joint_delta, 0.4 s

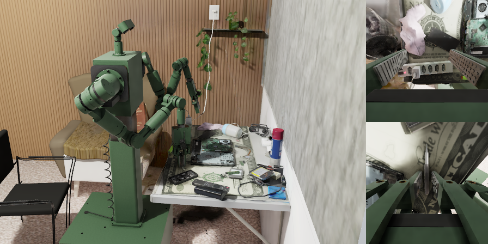R joints 124 -121 48 74 3 -119 -61, 335 -96 16, 0 0 -100, -92 -39 0, 22. L joints -110 -87 109 -139 -6 140 -24, 393 431 145, 29 -1 -96, 0 -100 1, 85. Camera 516 -1776 874, -10 93 -34, 99 10 0

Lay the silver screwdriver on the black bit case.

R499501499500500501499485
